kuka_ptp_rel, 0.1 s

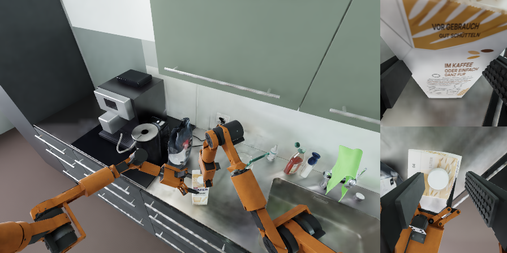R joints 139 -107 -109 -71 -2 110 102, 487 -54 423, 24 0 -97, -95 -22 -23, 48. L joints -119 -90 138 -55 -77 49 77, 519 -26 310, 2 -82 -57, -100 -3 0, 65. Torso joints 240. Base. Camera 55 0 1098, 75 1 -66, 1 -100 0

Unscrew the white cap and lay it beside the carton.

R: PTP_REL {A1 1.08, A2 0.33, A3 -2.03, A4 0.71, A5 2.48, A6 -0.01, A7 2.40}
R: GRIP(48.7)
L: GRIP(24.2)
